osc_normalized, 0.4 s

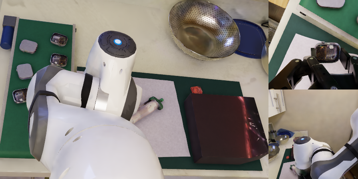R 510 -153 73, 2 1 -100, 92 39 2, 46. Camera 145 -9 859, 49 -30 -82, -16 -96 25

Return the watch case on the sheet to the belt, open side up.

[0.005, 0.606, 0.047, 0.002, 0.009, -0.458, 0.85]
